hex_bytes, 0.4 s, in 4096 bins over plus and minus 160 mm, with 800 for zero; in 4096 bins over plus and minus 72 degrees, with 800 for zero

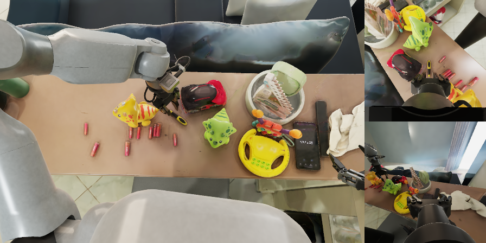R 448 710 122, -21 58 79, 97 1 26, 89. L -31 863 285, 21 96 -18, -66 0 -75, 29. Camera 892, 0 96 28, 100 0 0

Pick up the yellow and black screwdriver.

8008008008008008000007FF80085F800800800AE4
